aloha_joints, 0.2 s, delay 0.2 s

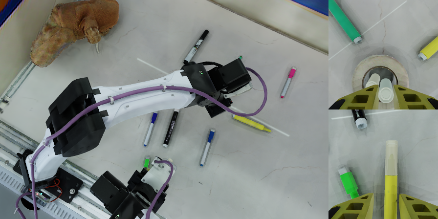R joints 80 111 70 -45 30 87, 146 28 29, 50 -3 -87, -12 -99 -4, 26. L joints -38 129 108 -43 -1 -1, 430 -27 61, 34 -25 -91, -59 -81 0, 13. Camera 148 2 758, 24 13 -96, 48 -88 0
[-0.663, 2.260, 1.884, -0.744, -0.012, -0.013, 0.14, 1.399, 1.931, 1.223, -0.792, 0.529, 1.511, 0.28]

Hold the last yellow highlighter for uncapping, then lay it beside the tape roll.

[-0.662, 2.262, 1.881, -0.747, -0.012, -0.018, 0.00, 1.399, 1.980, 1.222, -0.792, 0.535, 1.512, 0.27]
